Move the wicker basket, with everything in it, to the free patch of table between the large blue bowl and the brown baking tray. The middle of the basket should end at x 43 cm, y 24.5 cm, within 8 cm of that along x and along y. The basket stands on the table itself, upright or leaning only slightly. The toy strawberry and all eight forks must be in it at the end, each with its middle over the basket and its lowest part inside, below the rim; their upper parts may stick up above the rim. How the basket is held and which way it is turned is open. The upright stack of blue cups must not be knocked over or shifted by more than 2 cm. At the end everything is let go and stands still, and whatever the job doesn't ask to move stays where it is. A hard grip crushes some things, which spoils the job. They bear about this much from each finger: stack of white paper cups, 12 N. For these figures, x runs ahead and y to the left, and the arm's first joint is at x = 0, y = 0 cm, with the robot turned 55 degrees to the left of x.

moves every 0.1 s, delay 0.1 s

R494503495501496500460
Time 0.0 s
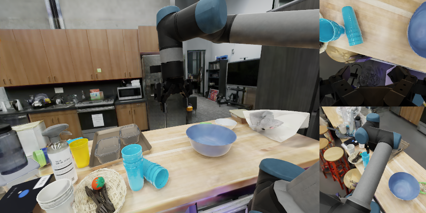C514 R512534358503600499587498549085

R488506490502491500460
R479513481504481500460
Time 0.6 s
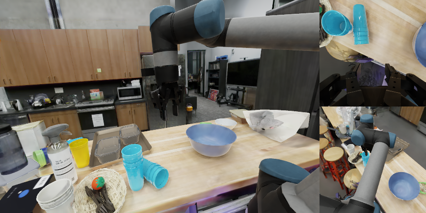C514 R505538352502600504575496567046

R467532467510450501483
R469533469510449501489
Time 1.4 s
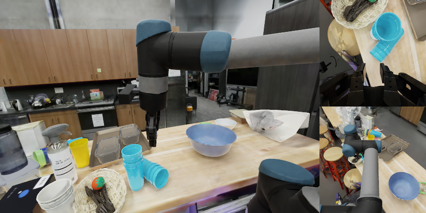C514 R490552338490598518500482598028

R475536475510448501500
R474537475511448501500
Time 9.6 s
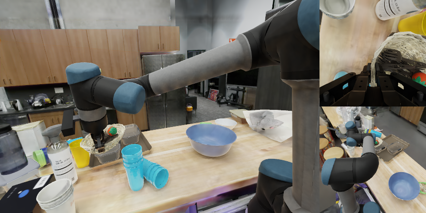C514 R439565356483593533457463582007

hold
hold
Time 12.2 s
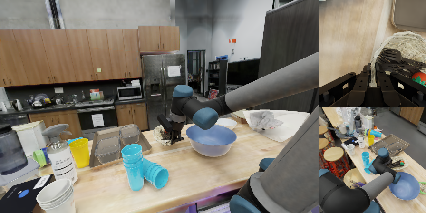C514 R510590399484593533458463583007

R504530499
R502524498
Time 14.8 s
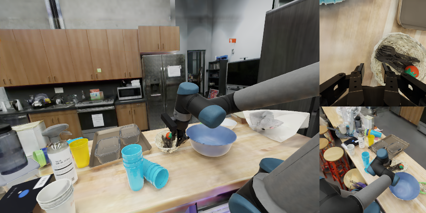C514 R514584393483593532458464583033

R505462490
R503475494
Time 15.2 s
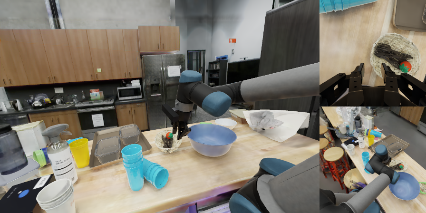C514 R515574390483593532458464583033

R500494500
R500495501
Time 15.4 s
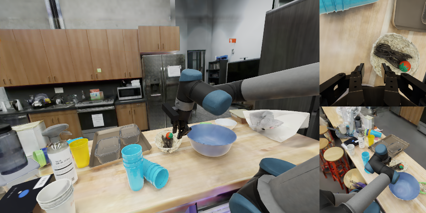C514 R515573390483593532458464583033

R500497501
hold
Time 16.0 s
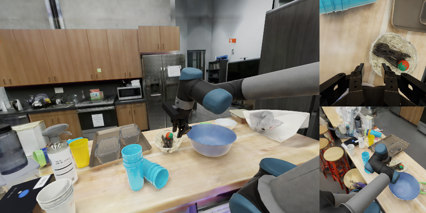C514 R515572390483593533458463583033

hold
hold
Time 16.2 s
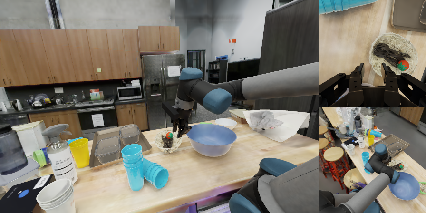C514 R515572390483593533458463583033

hold
hold
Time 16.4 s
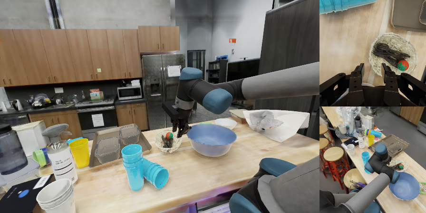C514 R515572390483593533458463583033

hold
hold
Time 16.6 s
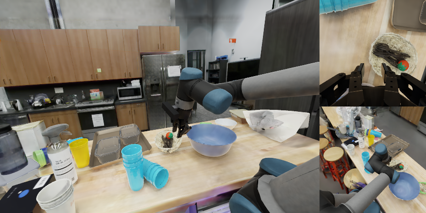C514 R515572390483593533458463583033

hold
hold
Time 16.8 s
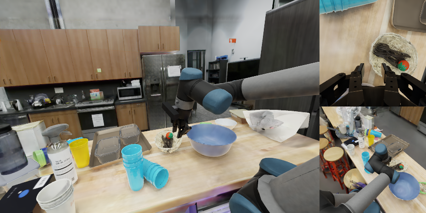C514 R515572390483593533458463583033

hold
hold
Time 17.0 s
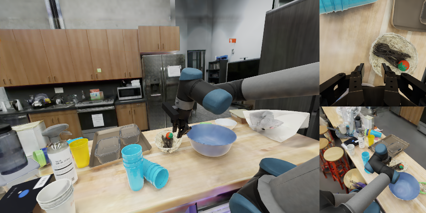C514 R515573390483593533458463583033

done
